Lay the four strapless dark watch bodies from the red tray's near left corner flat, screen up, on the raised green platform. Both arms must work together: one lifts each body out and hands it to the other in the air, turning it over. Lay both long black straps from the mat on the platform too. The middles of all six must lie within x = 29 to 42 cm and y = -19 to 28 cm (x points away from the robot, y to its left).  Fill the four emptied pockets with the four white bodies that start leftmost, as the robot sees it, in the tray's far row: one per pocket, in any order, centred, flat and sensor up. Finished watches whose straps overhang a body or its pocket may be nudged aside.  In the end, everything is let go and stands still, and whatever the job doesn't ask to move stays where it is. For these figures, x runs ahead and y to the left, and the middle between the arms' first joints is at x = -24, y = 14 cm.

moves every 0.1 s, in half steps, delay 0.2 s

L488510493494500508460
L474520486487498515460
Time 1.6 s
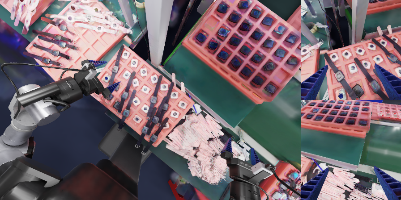C592 R598645199534558574591498459104e547618092 L459649277567558546557501418104e369620199

L457530480478496526460
L444540473472496534468
L439542470470496539481
L435546468469494540493
L435546468469494540500
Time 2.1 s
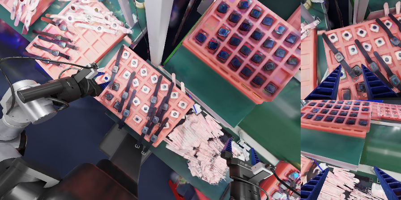C592 R598645199534558574591498459104e547618092 L448657271550580534559498420043e366615208

L435546468468494541500
L439548470469494543500
L442550470469494543500
L454562474478496532500e514466553
L465572483487496521500e507474531
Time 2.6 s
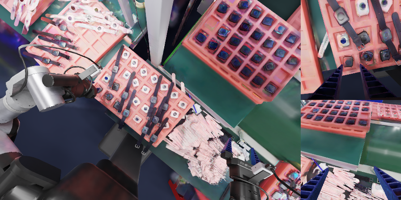C592 R598645199534558574591498459104e547618092 L430670262513599509565499424039e367607225

L475566488491498511500
L490554495
L499530499
L500508497
hold
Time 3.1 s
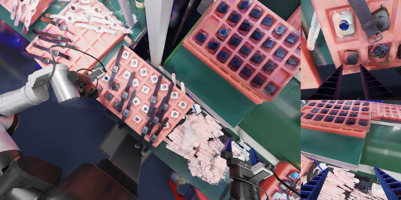C592 R598645199534558574591498459104e547618092 L424685258500600500567500426039e370605231

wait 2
L501504504500508500500
L501506507501514501500
L498508504501508501500
L500510500
L500508500
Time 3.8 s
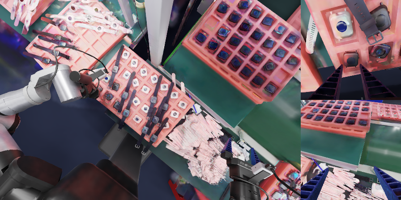C592 R598645199534558574591498459104e547618092 L424687259499600500563501422039e370605231

L500508500
L499510501e498494504
L499510499e500494503
L497508500
L501510501
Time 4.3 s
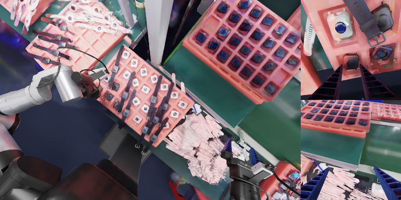C592 R598645199534558574591498459104e547618092 L424689259500600500562501422039e370606231

L501510501
L500510500
L500510500
L500508500
L500504500500500500485
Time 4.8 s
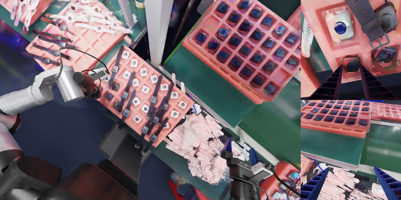C592 R598645199534558574591498459104e547618092 L424691259499600500562501422039e371606231

L500502500500500500485
L500502500500500500488
L500502500500500500488
L500502500500500500488
L500500500
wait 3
R487500504507500510460 L500482500
R474500508512500522460 L500464500
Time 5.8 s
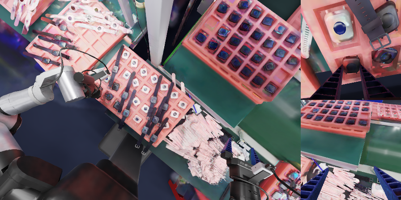C592 R598645199534558574591498459104e547618091 L424692259499600500562501422036e371606231

R463502507517502533471 L501438501
R453500511523502542490 L504420499
R449502513521502546500 L537428493496508487490
R450502511520500547500 L564444484491514473490
R449502513517500550500 L587452479489516461490e500494503
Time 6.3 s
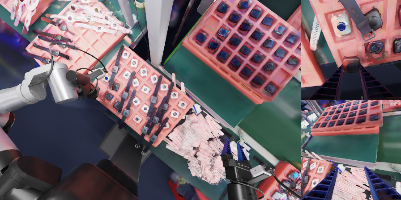C592 R587645202518553583587530462062e544621091 L426679258501600499562498421036e370601233

R450504511515500551500 L600458475487518460490e507508504
R447502514514498550500 L601460474489518459490
R449504513511496550500 L607460474489518456490
R446502515508494553500 L604460474490516457490
R446504515507494554500 L604460474492514456490
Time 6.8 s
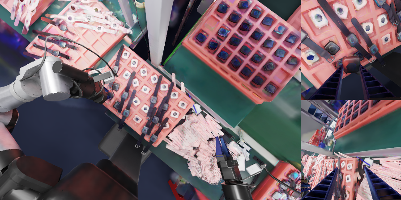C592 R573645206493542590563572471062e540625093 L451667250535592484541469414036e371604234

R446504515505492553500 L604460471493514454490
R444504514503490552500 L603460469494514456490
R444502517500490552500 L603460469494514456490
R443504515497488552500 L603460469496512455490
R443504515496486551500 L603460469496510455490
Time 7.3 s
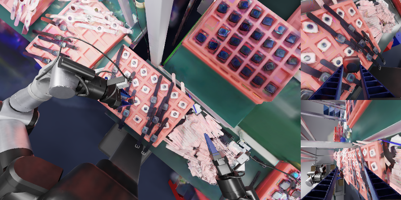C592 R557645210468528591522595478062e540629100 L480657243567569471512452413036e380616232

R444504514493484551500 L603460469496510452490
R444502514493482551500 L599466471497508453490
R446502515491482549500 L593472470496506457490
R448504518487482548500 L580484471498504474490
R451502518487480548500 L569498474499502490490
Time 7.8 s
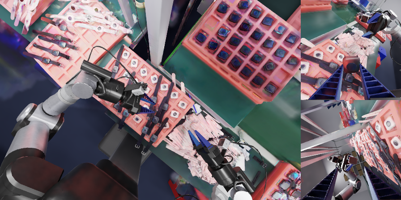C592 R542645214446512583479594473062e540632109 L508647235586534463482452414036e393630226

R444502536493486528500 L555502476
R433506557497494508500 L544508480
R442500552 L523504489
R458498543 L504498496
R469498537
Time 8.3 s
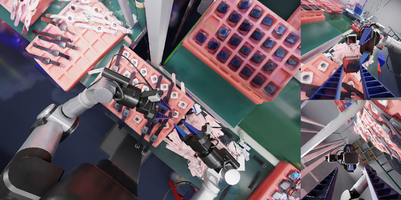C592 R528646223435502576459583463062e539635120 L523647229588526461477453415036e405636224

R471498533
R484498518500500500470
R493498504500500500470
R500500500500500500483
R500500500500500500488
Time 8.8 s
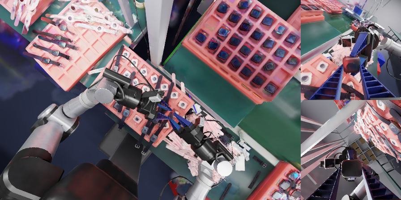C592 R521646230435502576459583463047e536637124 L523647228588526461477453415036e405636224

R500500500500500500488
R500500500500500500488
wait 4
L500500500500500500516
L500500500500500500516
L500500500500500500511
hold
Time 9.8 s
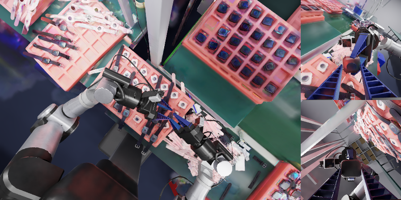C592 R521646230435502576459583463045e536637124 L523646229588526461477453415045e405636224

hold
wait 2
L483496508
L466490516
R515500486 L450494528497496508493
R531500474 L441498533494494517493
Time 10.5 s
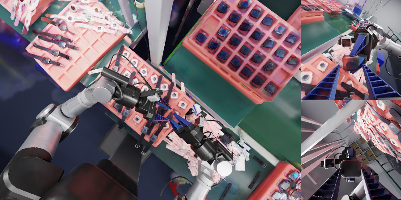C592 R521646230435502576459583463045e537636124 L521646229588526461476453415051e403635225

R547508483501506483490 L452506531489488529500
R555512498501510466490 L467512526487484539500
R562510513500510456490 L474512522489482541500
R564514525500510450490 L477514522487480539500
R564512528500506448490 L475516520489480538500
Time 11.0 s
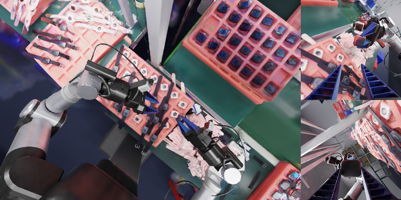C592 R532648228440513579472589464045e541634121 L509647237583545467500441420045e395629231

R564512528497504448490 L475518523490478539500
R563512529495502447490 L477516522490474539500
R560512529493500449490 L477516522490472536500
R560512529493498449490 L475516523493472534500
R561514527490496449490 L477516525495472535500
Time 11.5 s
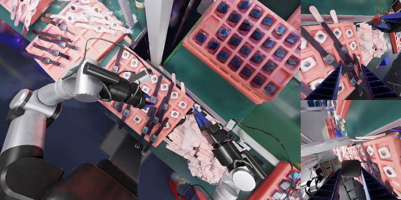C592 R550653235458541581515591461045e551627123 L501653244568570478542439433045e396621241

R561514527489494450490 L478516523495470535500
R563514529489492450490 L479516528496468534500
R563516529485490451490 L482518528499466534500
R563516529482490451490 L483518529500464533500
R561516527480488453490 L485518531502464528500
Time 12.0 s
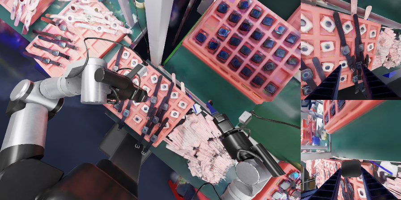C592 R568658242481564574556569455045e560618132 L494658251546588491577456455045e403615248

R561518527479486454490 L485522536503464530500e534466531
R563518526476486457490 L487534556505464528500e536458532
R563518526474486458490 L486544582508462529500
R554522523473486460490 L493550592510460529500
R545526518471486464490 L501552592510460529500
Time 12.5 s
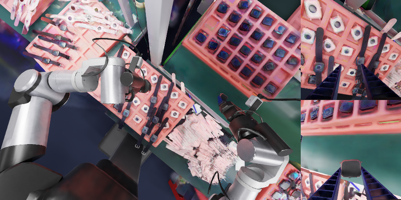C592 R586662249505581559584528454045e563608148 L489665263520598506597481486045e414609255

R532540514481490477490 L502554572509468522500e561480509
R528552509489496488490 L500556555507474516500e547484506
R517558501494498497490 L496552534504486510500
R506550500 L501548513
R500530497 L500528503
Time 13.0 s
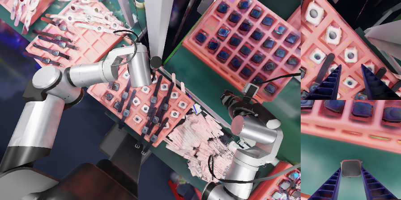C592 R596672253520586546591501459045e558602163 L489678282498599516599500514045e428607257

R496512498 L496510498
R499502501
hold
hold
hold
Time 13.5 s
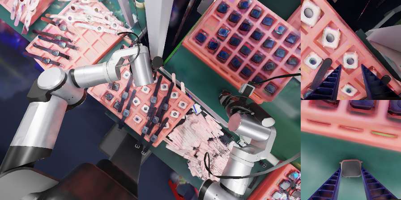C592 R597678253520587546591501459045e556603165 L489683283497599516599501515045e429608256

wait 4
R500500500499500499514 L500510500501504499500
R500500500499500499510 L500520497501508499500
R500500500500500500506 L499524496500506500500
L500522497
R500490497 L499518499
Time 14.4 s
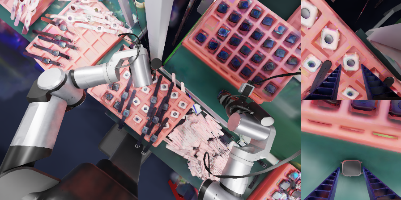C592 R597677253520587546591500460054e556603165 L489685283498598517599500512045e428609255

R499482496 L499512499
R499478499 L501508499
R499480499 L501506499
R501482499 L500506500
R500484497 L500504500499500501482
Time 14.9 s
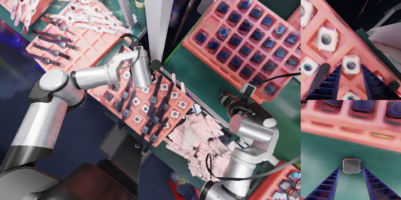C592 R596674252520587545591500460054e558603164 L488689282498598517599500512045e429610254

R499486499 L501502499499500501482e504492504
R499486499 L503500500500500500488
R499488499 L503500500500500500488
R501488499 L501500499500500500488
R501490499
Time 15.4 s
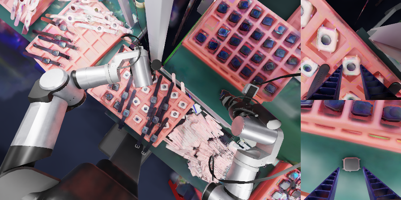C592 R596671252520587546591500460054e559602162 L488689283497599517599501511039e429610255

R500488500
R497488500
R499488499
R499490499
R499490499
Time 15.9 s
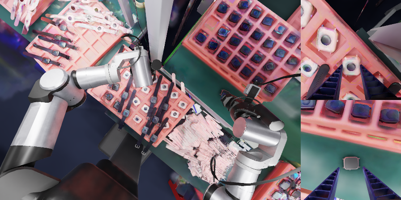C592 R596668251520587545591500460054e560602161 L488689283497599517599501512039e429610255

R500488500
R500488500
R500488500
R500492500
R500494500
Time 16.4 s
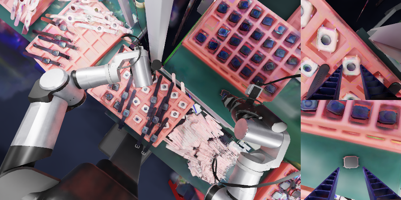C592 R596666251520587545591500460054e560601161 L488689282497599517599501512039e429610255

hold
hold
hold
hold
R502500476500502500480 L500484500
R506500451499502501480 L500470500
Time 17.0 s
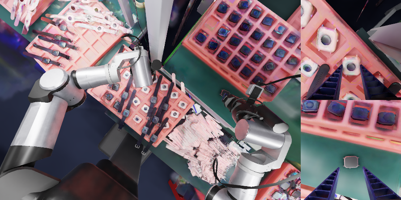C592 R596665251520587546591500460054e561601159 L488689282497599517599501512039e429609255

R510502414499502501489 L504450504
R511498391499502501500 L505438506
R513500373496500501500 L486440502503504497490
R511498372496502501500 L468446498501510499490
R513500367 L445472488501518501490e437472515
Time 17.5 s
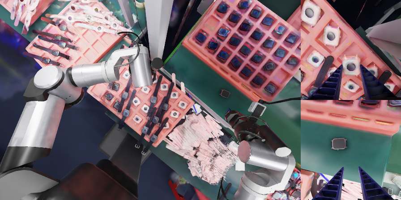C592 R598665230520588544590501457035e567604140 L488679281498599516599501510039e427606257

R511500369497502500500 L437492482501522501490e426474509
R513504367496502501500 L429506479501524501490
R511506369497502503500 L431504479500524500490
R514508366496504501500 L431502479500522500490
R514510366 L433502481500522500490
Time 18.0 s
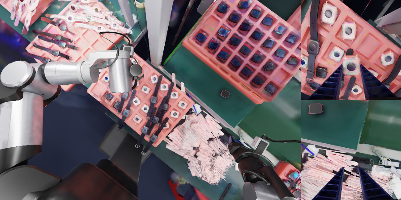C592 R602665195519589540589501455035e568600109 L474675276501599516600501492039e410600259

R514514366497502500500 L431504479501522501490
R516518365496504501500 L433502481503522500490
R516520365496504501500 L433502481501522499490
R517522363496504501500 L430502481500522500490
R519526362496506501500 L430502481501522501490
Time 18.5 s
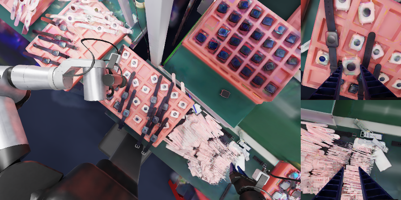C592 R605668161519591538589501454035e559589083 L456676270504599515596500471039e391592255

R517528363497506503500 L431502479503522500490
R517526363499506501500 L431504479503524500490
R520526363497506500500 L430504481503524500490
R517530372496506501500 L430504481503522500490
R517532380497506503500 L429504479503522503490
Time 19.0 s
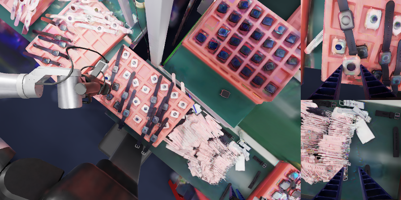C592 R609675126518592535588501452035e546588071 L439677263509599514587499451039e378576249

R513544414499506501500 L437514480503520503490
R510556444497506500500 L447524484501518501490
R506556478 L465534489500510503490
R504552496 L480540499
R503530503 L493524504
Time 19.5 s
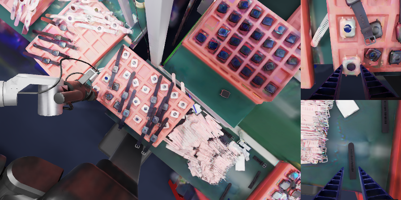C592 R613686103519593532586500450035e541593069 L425681258511599513577500436039e375561245

R500510500 L494506508
L497500508
L498500507
L498500507
L497500508
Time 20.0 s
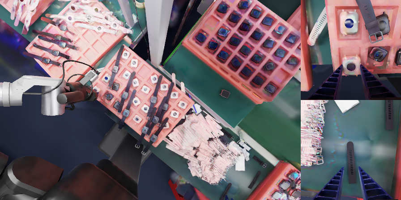C592 R613691103519593532586500449035e542597071 L423685257511599513577500436039e374565245

L498500507
hold
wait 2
R500506500 L501502501
R500512500 L501506501500498500490
R499514501501498501500 L501506501
